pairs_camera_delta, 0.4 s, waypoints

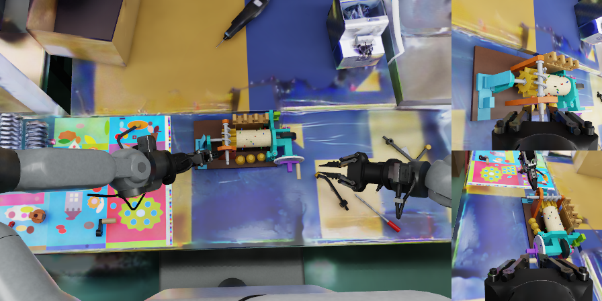R 243 47 983, -65 -3 76, 9 -99 4, 15. L -23 10 1055, 66 -15 74, 72 -16 -67, 26. Camera 1135, 0 -26 -96

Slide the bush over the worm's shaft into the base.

R: position x=-57 y=+13 z=-15 rotation rx=+5.9 ry=-3.9 rz=-5.3 grip=+1 | L: position x=-51 y=+22 z=-14 rotation rx=+0.8 ry=-1.4 rz=+8.8 grip=+12
